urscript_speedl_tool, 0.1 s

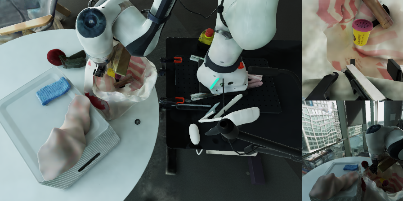R -186 635 484, -14 93 35, -26 31 -91, 56. Camera 777, 0 89 45, 100 0 0

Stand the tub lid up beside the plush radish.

speedl(in_tool([0.007, 0.002, 0.047, 0.08, 0.00, 0.00]), a=5)
rq_move(93)
